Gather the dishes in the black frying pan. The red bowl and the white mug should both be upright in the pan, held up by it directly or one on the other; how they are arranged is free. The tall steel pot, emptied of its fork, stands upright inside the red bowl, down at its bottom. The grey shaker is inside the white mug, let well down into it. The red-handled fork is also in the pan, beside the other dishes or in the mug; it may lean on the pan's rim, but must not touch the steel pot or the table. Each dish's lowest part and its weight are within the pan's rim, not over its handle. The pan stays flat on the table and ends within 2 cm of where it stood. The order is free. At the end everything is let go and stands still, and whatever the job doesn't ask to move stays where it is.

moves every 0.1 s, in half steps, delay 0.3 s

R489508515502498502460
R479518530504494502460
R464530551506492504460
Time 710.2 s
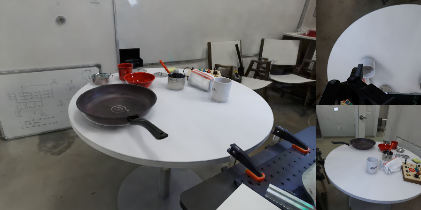C528 R589497404498600509410501457088e614430280

R452542566505488506470
R450544568503488508480
R448546572503486508491
R447546576505486510500
R447544580505484510500
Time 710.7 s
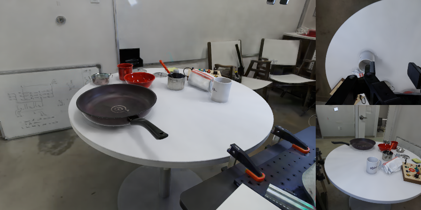C528 R584501410496599512411502455050e614428285

R461530563503488508500
R460528565503488506500
R456528571505488508500
R449532580507486509500
R458526565503488506500
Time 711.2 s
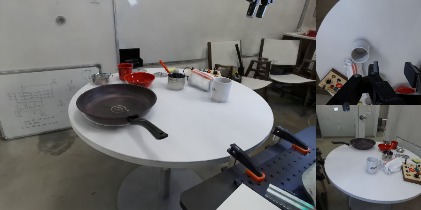C528 R576509422491599515414500449045e612423298

R458530569503488506500
R456530573505486508500
R451534582507486509500
R462528567505488506500
R460530571504488504500
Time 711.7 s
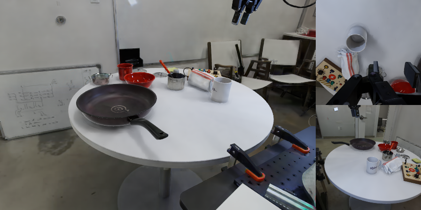C528 R568515432487598518418499443045e608421309

R456532575505488506500
R449536584507486507500
R460530571505488506500
R460534573506488504500
R457534577506488504500
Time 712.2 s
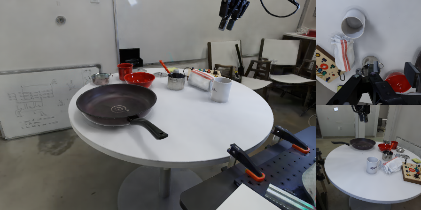C528 R560521443481596520422498438045e602420321

R453536584507486507500
R462530571506488504500
R460534575508488505500
R457536581508488505500
R451538586509486507500
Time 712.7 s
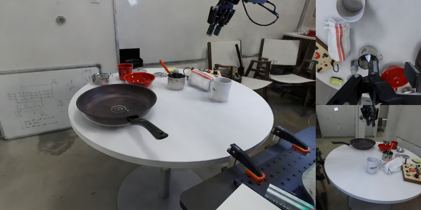C528 R553528453476595522426497433045e594421333

R460532573508488505500
R457536577508488503500
R453538578508488505500
R448540588509486507500
R460534575508490505500
